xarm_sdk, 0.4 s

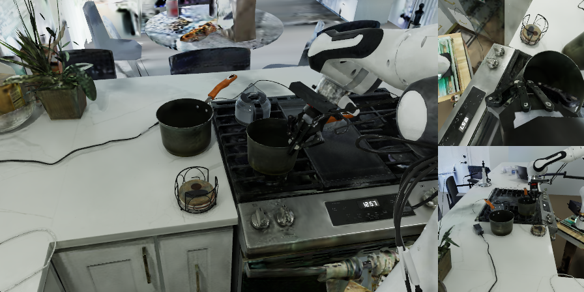R 418 -271 134, 25 49 -83, 95 -31 9, 5. Camera 79 488 762, 49 -62 -61, -78 -62 0
arm.set_servo_cartesian([418.1, -270.8, 133.6, 173.6, -33.0, 75.3])
arm.set_gripper_position(51)

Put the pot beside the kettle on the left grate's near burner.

arm.set_servo_cartesian([420.0, -280.6, 125.6, 173.3, -31.9, 75.8])
arm.set_gripper_position(0)
